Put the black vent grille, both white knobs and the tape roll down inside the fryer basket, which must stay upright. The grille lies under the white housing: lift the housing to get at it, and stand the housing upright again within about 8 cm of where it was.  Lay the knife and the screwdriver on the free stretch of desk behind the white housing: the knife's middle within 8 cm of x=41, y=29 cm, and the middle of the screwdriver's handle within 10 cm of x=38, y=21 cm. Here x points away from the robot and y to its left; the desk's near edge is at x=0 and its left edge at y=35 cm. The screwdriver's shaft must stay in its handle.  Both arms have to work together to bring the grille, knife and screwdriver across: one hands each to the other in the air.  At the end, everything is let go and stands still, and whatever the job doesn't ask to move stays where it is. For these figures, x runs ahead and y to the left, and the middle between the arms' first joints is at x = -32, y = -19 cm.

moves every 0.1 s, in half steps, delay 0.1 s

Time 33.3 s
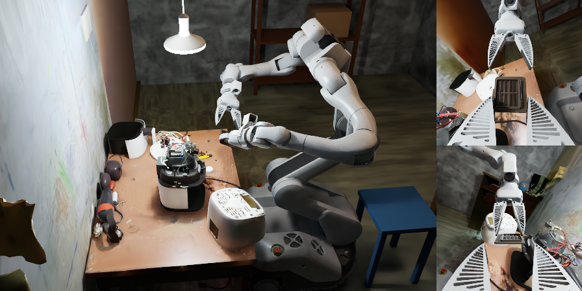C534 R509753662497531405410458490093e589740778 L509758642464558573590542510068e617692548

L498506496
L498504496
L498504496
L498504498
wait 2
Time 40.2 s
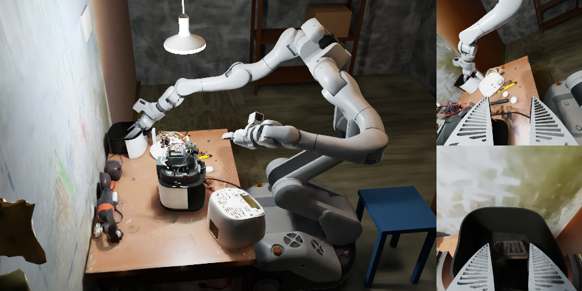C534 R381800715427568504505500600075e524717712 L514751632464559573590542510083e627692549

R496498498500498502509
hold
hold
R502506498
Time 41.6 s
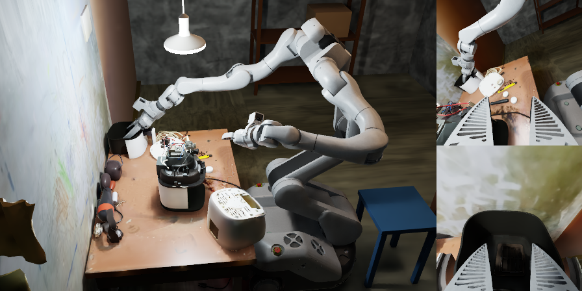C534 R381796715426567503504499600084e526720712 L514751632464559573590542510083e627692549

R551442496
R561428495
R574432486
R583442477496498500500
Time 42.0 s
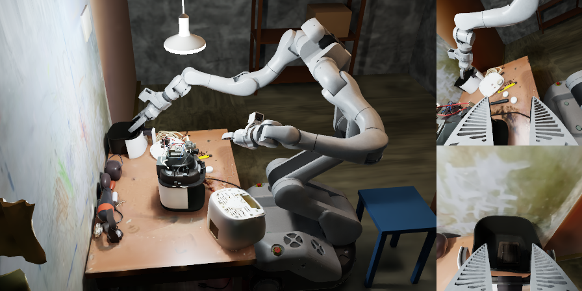C534 R391783715426567504504499600084e535730712 L514751632464559573590542510083e627692549

R599472463496492500470
R610492454498490502470
R621512444500488502485
R626520440500488502500
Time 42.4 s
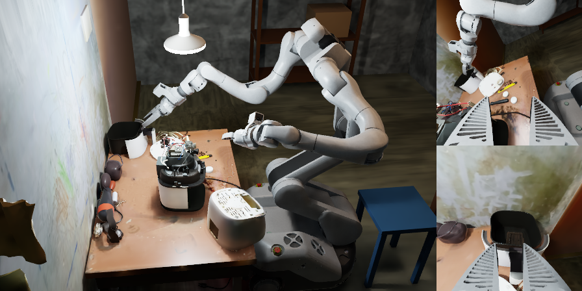C534 R410776707425566499499500600051e548740710 L514751632464559573590542510083e627692549

R627526444502488500500
R623524460504488500500e595552551
R621528460504484498500
R622532452504480496500
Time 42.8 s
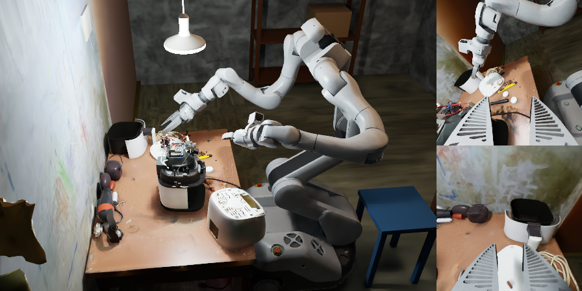C534 R434778694424565491489500599052e566751718 L514751632464559573590542510083e627692549

R618540455507474493500
R616546455507468489500
R613548463510466485500
R611550460510464483500
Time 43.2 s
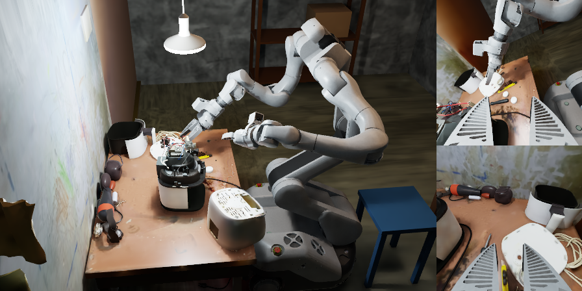C534 R459786682432570478468499595052e576756731 L514751632464559573590542510083e627692549

R607548462510464485500
R605546460510464485500
R595542463508466487500e484482567
R578532471507470489500e479482556
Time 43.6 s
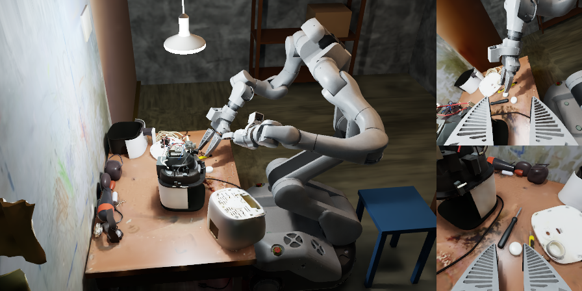C534 R482796671448578466444499583052e576754746 L514751632464559573590542510083e627692549

R551518480505480493500
R525510489502488496500
R511504495e487490523
Re490490521
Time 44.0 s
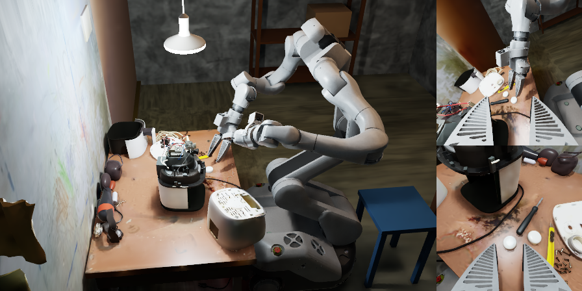C534 R493801667458582461434501575052e574752752 L514751632464559573590542510083e627692549

R492494503
R496494500
R498496498
R496496498
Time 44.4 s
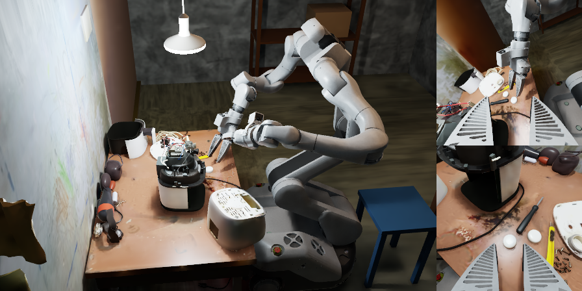C534 R493801667458582462433500575052e573751754 L514751632464559573590542510083e627692549

R496496498
hold
hold
hold
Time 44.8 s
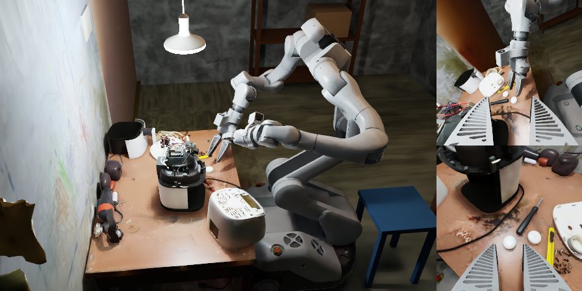C534 R492800667457582462433500575052e572751754 L514751632464559573590542510083e627692549

hold
R496508496
R491516493
R479532488e480486520
R472544483e471484523
R461538491
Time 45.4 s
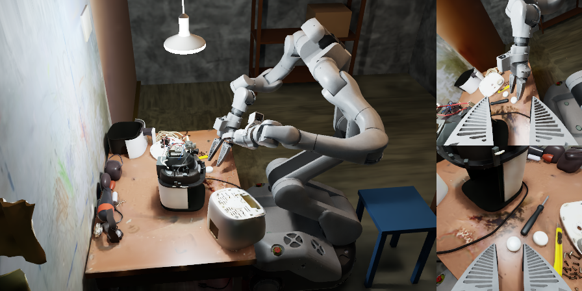C534 R492806664459582461433502574052e571750755 L514751632464559573590542510083e627692549

R467530492
R481520494
R489510495e484490512
R494502499500502502460e486490515
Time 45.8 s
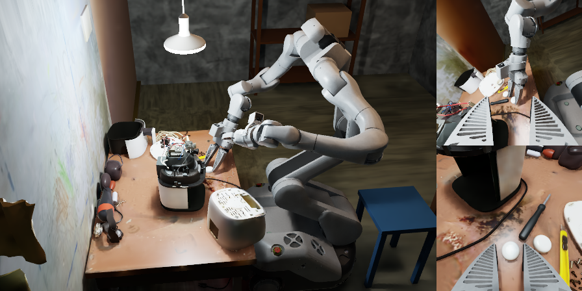C534 R487811662458582461433501574052e568749756 L514751632464559573590542510083e627692549

R489498507502502502460
R496498504502500502465
R498500502500500500466
R500500502500500500466
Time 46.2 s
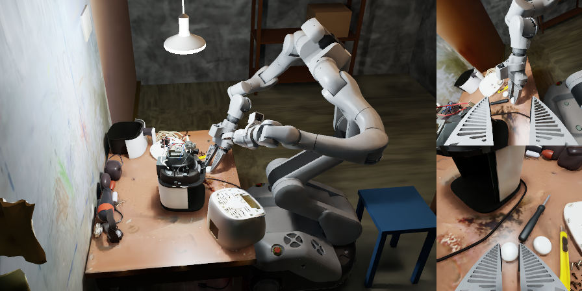C534 R486811662457582462434500575035e566748758 L514751632464559573590542510083e627692549

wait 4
R498490502
R500482502498500502490
R498464502495500506490
R493452505495502507490
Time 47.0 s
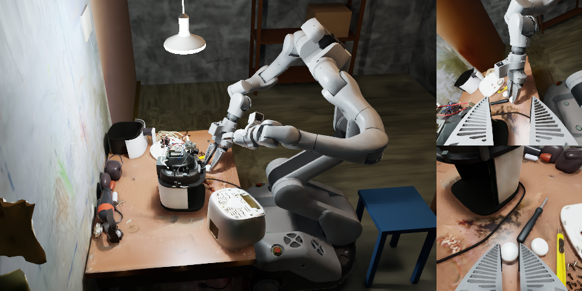C534 R485808662456581461434500575035e566747759 L514751632464559573590542510083e627692549

R469442521495508507490e489484525
R450440532493514505490e481482524
R413440552495520507490
R401448559497524506490
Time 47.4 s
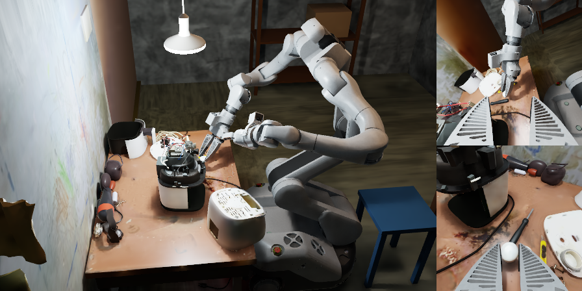C534 R478797667449577461439500579035e564745762 L514751632464559573590542510083e627692549

R392452566499528506490
R388450564497528506490
R390450562497526506490
R388450564497526506490
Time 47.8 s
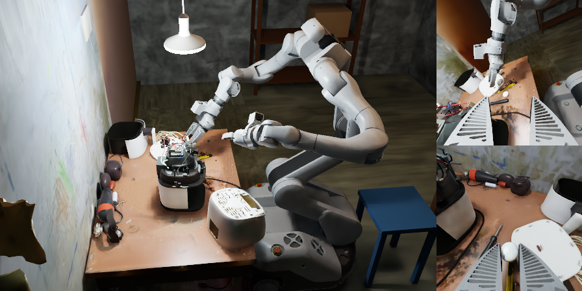C534 R457788681440575471455498589035e557742761 L514751632464559573590542510083e627692549

R388458564498528504490
R386462565498528504490
R384470563495528506490e452478480
R380474567497528508490
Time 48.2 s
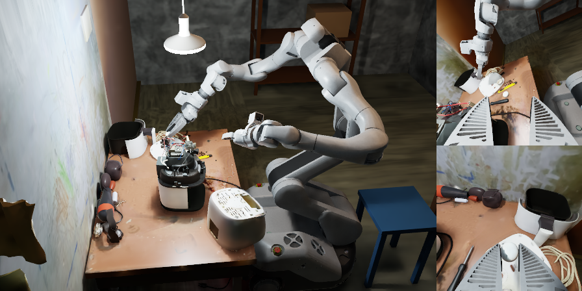C534 R435781695434573483473498596035e549739757 L514751632464559573590542510083e627692549

R382482567497526506490
R382482565497526506490
R384486561497526506490
R389490556498524504490e448472442
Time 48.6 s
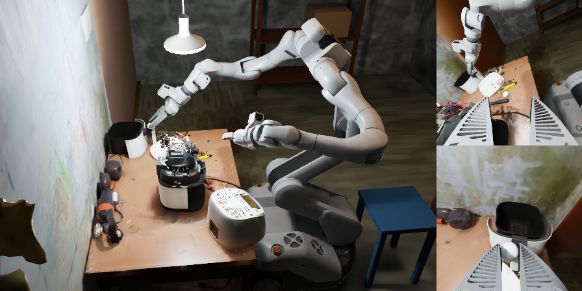C534 R411778710428570495492499600035e540734752 L514751632464559573590542510083e627692549

R403510541498518504490e456476443
R417528523496512502490
R433552506498506502490
R439558501
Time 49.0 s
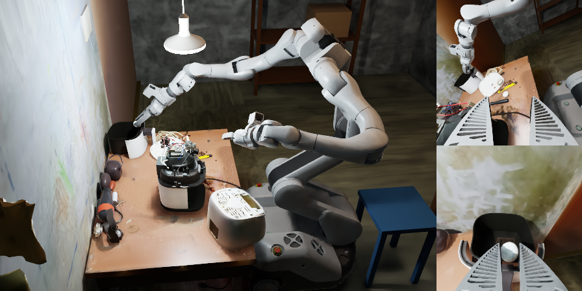C534 R393783719427568503504500600035e531729742 L514751632464559573590542510083e627692549

R450562496
R454554497
R462540494
R469528492
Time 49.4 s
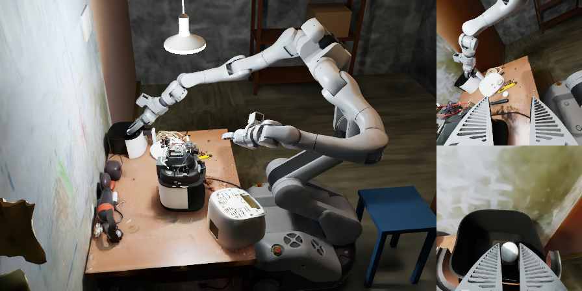C534 R384796719427568503504500600035e527725734 L514751632464559573590542510083e627692549

R479516494
R485506492
R491500493500500500514
R495496493500500500510
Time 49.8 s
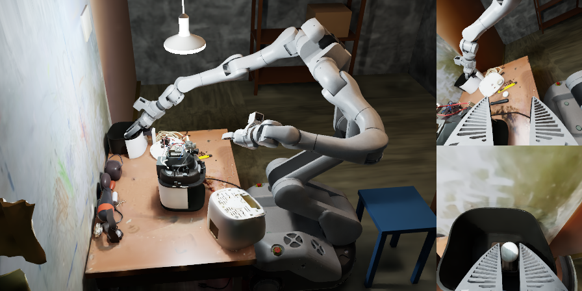C534 R381800719427568503505500600035e524720727 L514751632464559573590542510083e627692549

R496494496500500502509
R498498498
hold
hold
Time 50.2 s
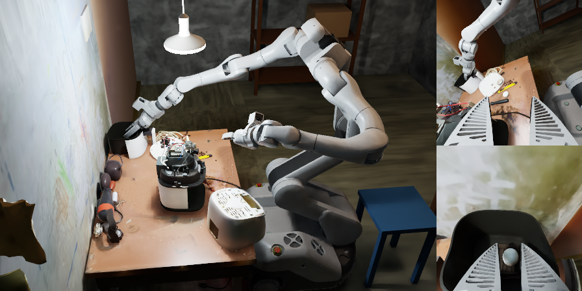C534 R380799718426568503505500600042e523720726 L514751632464559573590542510083e627692549

hold
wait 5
R504494498
R510486499
R524472501
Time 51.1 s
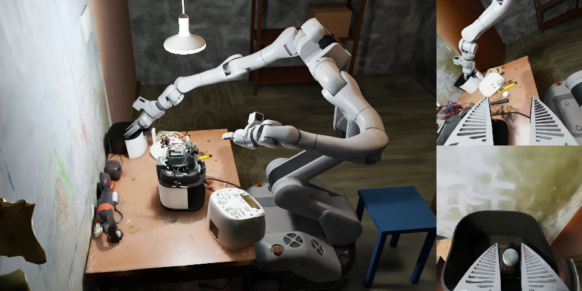C534 R380798718426567503505500600042e524721728 L514751632464559573590542510083e627692549

R536460504
R548442504
R558432505502498498500
R571434496502490496500
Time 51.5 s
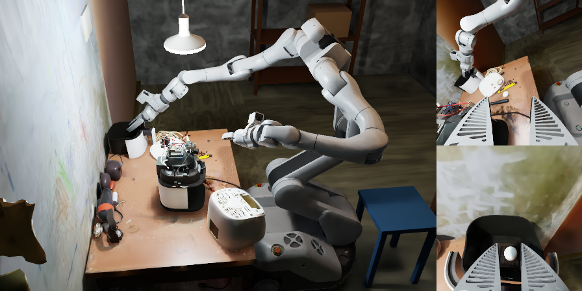C534 R387787717426567503505501600042e529727738 L514751632464558573590542510083e627692549

R580444489502484496500
R593468477505472494511
R603490466507462495511e545524560
R611508460507456493507e547516568
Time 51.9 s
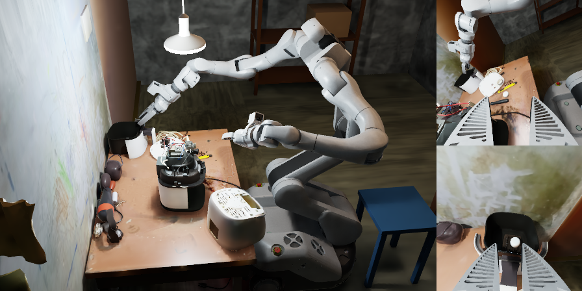C534 R403776713428569493491500600049e535731750 L514751632464558573590542510083e627692549

R620522453507452491500
R620526455507450491500
R620528455509448491500
R615534461509450493500
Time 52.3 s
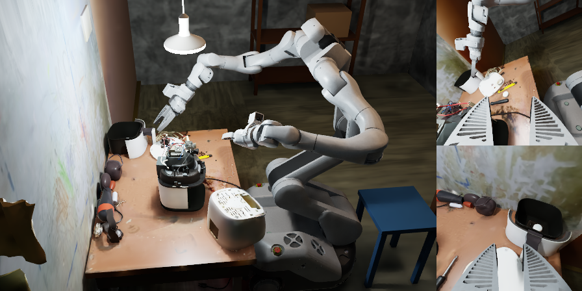C534 R426779701438573472457498590053e544731764 L514751632464558573590542510083e627692549

R611536462509450493500
R607544462507450493500e523460563
R601544461507452493500e518462550
R593538462506452497500
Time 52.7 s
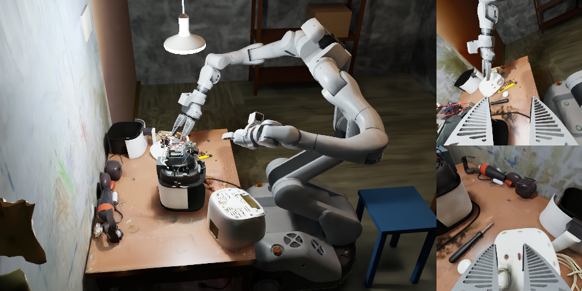C534 R450789691456578456427498569053e549725776 L514751632464558573590542510083e627692549

R593538458504450496500
R585534461503456494500
R573528464502462496500
R547516473502474498500
